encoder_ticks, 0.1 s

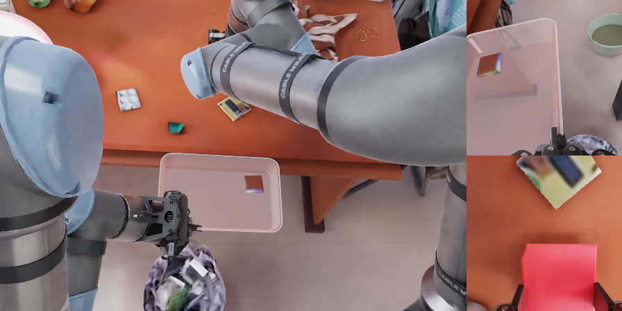R joints -62 -121 -101 -35 82 210, 664 -139 41, 26 -2 -97, 4 100 0, 67. L joints -99 -121 -156 25 52 82, 281 -42 -18, 14 -65 -75, -97 4 -22, 3. Camera -8 3 869, 45 -13 -88, -5 -99 12
1347,671,894,1651,2983,4434,67,922,666,274,2333,2639,2975,3

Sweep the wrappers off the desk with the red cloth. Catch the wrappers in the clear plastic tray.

1348,669,894,1653,2983,4434,26,922,670,273,2329,2638,2976,0
